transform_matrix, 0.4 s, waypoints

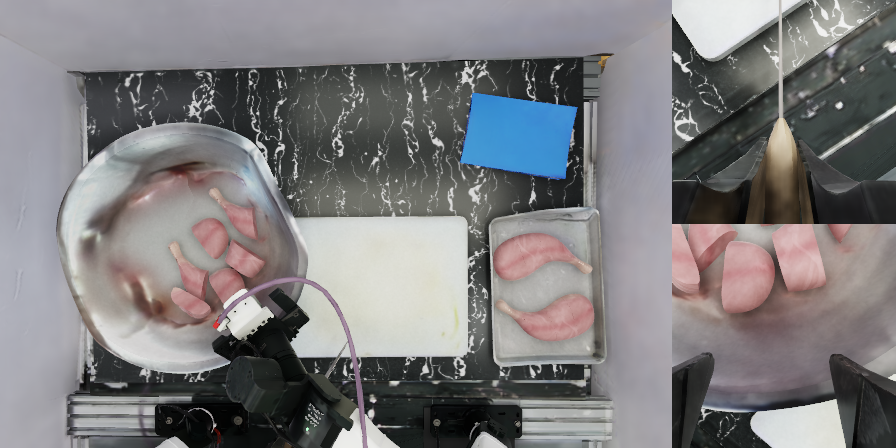R 273 146 143, 50 51 -70, 63 -77 -11, 88. L 26 92 105, 65 -42 -64, -54 -84 0, 20. Camera 455 0 852, -2 1 -100, 0 -100 -1
right matrix: 0.595 0.628 0.501 0.273 0.381 -0.770 0.512 0.146 0.707 -0.114 -0.698 0.143; gripper: 0.088
left matrix: 0.533 -0.541 0.650 0.026 -0.347 -0.841 -0.415 0.092 0.771 -0.004 -0.636 0.105; gripper: 0.020

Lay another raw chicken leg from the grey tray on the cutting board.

right matrix: 0.798 0.117 0.591 0.309 -0.017 -0.976 0.216 -0.021 0.603 -0.183 -0.777 0.141
left matrix: 0.534 -0.540 0.651 0.026 -0.347 -0.842 -0.413 0.092 0.771 -0.005 -0.637 0.105; gripper: 0.000
